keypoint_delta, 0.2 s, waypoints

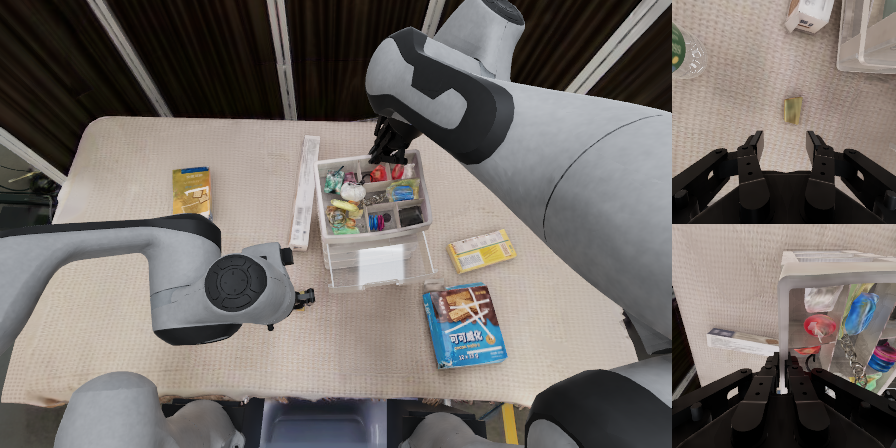R 85 610 391, -35 93 -4, 14 1 -99, 5. L -94 750 120, 7 99 8, 98 -8 17, 46. Camera 849, 1 93 37, 100 -1 0

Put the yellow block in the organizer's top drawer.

R503509496504501493501500502 L506524504499502497489498501
